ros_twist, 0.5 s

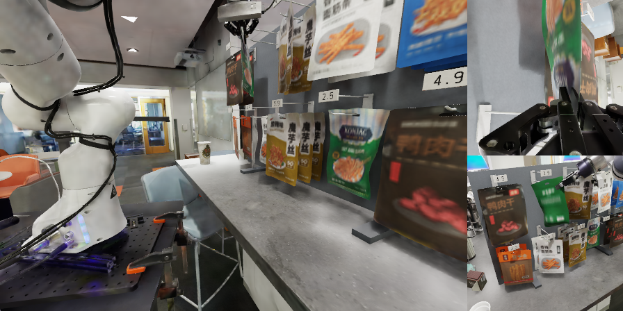R 481 288 604, 27 82 -50, -95 31 0, 9. Camera 316 -531 291, 13 97 -19, 99 -14 -3

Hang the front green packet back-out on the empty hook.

twist: {linear: {x: 0.006, y: -0.004, z: 0.008}, angular: {x: 0.01, y: 0.00, z: -0.01}}
gripper: {position: 0.009}
